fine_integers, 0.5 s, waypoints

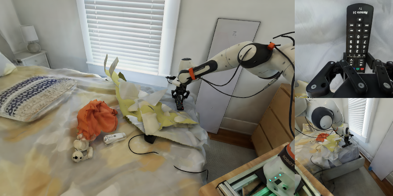R 740 -11 16, 0 0 -100, -42 -91 0, 50. Camera -68 646 712, 75 -35 -56, -40 -91 4
73990,-1111,1644,30636,-6819,4,4986

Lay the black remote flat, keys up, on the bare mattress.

73856,-888,1309,30636,-6826,3,6877
